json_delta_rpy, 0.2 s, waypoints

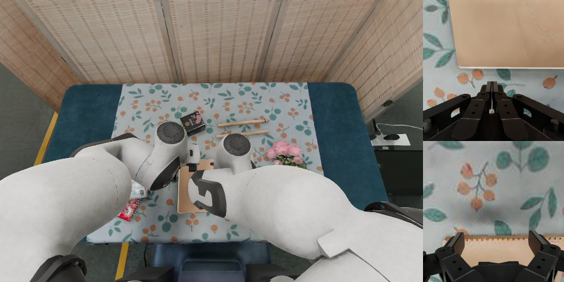R 409 -57 47, 0 10 -99, -100 -1 0, 85. L 437 123 67, 0 15 -99, -100 -1 0, 1. Camera 194 -26 878, 41 0 -91, -3 -100 -1

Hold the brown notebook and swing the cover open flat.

{"right": {"rotation": {"roll": 0.3, "pitch": -0.1, "yaw": -0.1}}, "left": {"position": {"x": -3.0, "y": 1.4, "z": -0.4}, "rotation": {"roll": 0.2, "pitch": 0.1, "yaw": 0.2}, "grip": 0.00}}
